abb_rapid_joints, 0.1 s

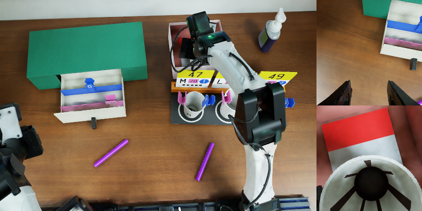R joints 16 129 107 -43 14 26, 533 -141 81, 47 -11 -88, -22 -98 0, 97. L joints 37 52 59 -60 14 18, 212 360 241, 60 17 -78, 29 -96 1, 36. Camera 26 38 897, 35 -2 -93, -4 -100 1
T_ROB_R: MoveAbsJ [15.9,129.5,107.4,-43.0,13.6,26.1], vmax, fine, tool0;
T_ROB_R: g_MoveTo 97.2;
T_ROB_L: MoveAbsJ [37.0,51.5,59.1,-60.4,13.7,17.5], vmax, fine, tool0;
T_ROB_L: g_MoveTo 36.1;

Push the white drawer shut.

T_ROB_R: MoveAbsJ [16.3,125.4,105.2,-42.9,13.7,26.0], vmax, fine, tool0;
T_ROB_R: g_MoveTo 98.2;
T_ROB_L: g_MoveTo 36.8;
